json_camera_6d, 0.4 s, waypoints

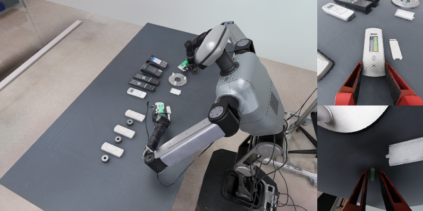R 256 -282 1731, 14 58 80, -44 -69 57, 21. L 10 67 1450, -7 -13 99, 100 -6 6, 49. Camera 1167, 0 -64 -76
{"right": {"position": [0.256, -0.282, 1.731], "rotation": [-0.885, 0.438, -0.157, -0.442, -0.690, 0.574], "gripper": 0.021}, "left": {"position": [0.010, 0.067, 1.450], "rotation": [-0.053, -0.990, -0.130, 0.996, -0.061, 0.063], "gripper": 0.049}}

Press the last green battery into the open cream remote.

{"right": {"position": [0.259, -0.277, 1.740], "rotation": [-0.887, 0.437, -0.150, -0.437, -0.691, 0.576], "gripper": 0.022}, "left": {"position": [0.008, 0.071, 1.449], "rotation": [-0.060, -0.991, -0.119, 0.996, -0.068, 0.065], "gripper": 0.005}}
